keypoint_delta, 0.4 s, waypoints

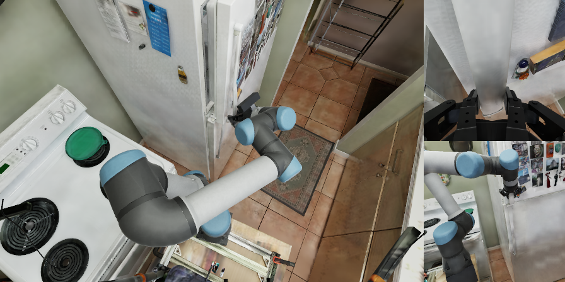R 95 799 529, -49 71 51, 72 -1 69, 30. Camera 1074, 0 89 45, 100 0 0

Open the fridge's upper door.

R536499488505500504490500491
